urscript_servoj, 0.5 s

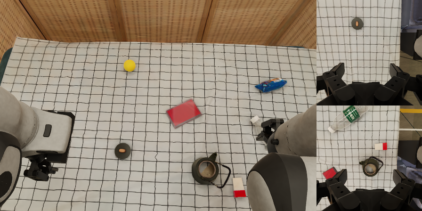R joints -1 -42 1 -155 -1 113 45, 326 -256 306, 0 -2 -100, -100 1 0, 85. L joints -1 -41 0 -153 0 112 45, 329 242 316, 0 1 -100, -100 3 0, 85. Camera 231 -1 870, 37 1 -93, 3 -100 0
servoj([-0.0197, -0.7257, 0.0173, -2.7005, -0.0100, 1.9783, 0.7833]) # right
rq_move(0) # right
servoj([-0.0165, -0.7174, -0.0085, -2.6711, -0.0009, 1.9538, 0.7902]) # left
rq_move(0) # left

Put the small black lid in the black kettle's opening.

servoj([-0.0284, -0.5647, -0.0436, -2.6626, -0.0463, 2.1011, 0.6585]) # right
servoj([-0.0495, -0.6238, -0.0400, -2.7261, -0.0211, 2.1052, 0.7685]) # left
rq_move(126) # left
